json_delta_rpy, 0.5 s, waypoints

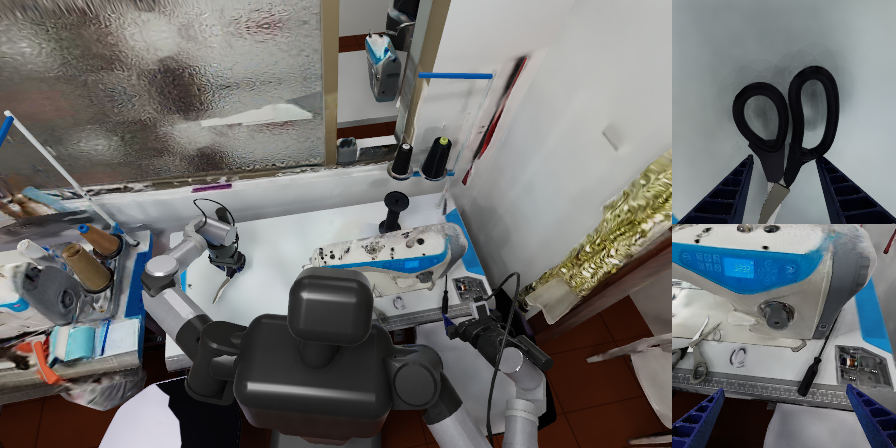R 247 -408 216, 76 32 -57, 39 -92 1, 103. L 398 378 40, 0 1 -100, -4 -100 -1, 55. Camera -169 -45 1369, 52 3 -86, 8 -100 1

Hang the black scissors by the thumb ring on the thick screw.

{"left": {"position": {"x": 0.0, "y": -66.8, "z": 144.7}, "rotation": {"roll": -0.2, "pitch": 0.0, "yaw": 31.7}, "grip": 0.14}}
